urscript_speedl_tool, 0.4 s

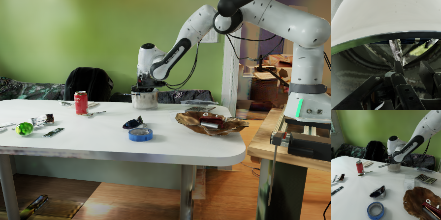R -145 298 1429, -16 89 44, -95 -2 -32, 29. Camera 352, 0 25 97, 100 0 0

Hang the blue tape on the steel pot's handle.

speedl(in_tool([-0.028, -0.014, -0.094, 0.00, 0.00, 0.00]), a=5)
rq_move(175)
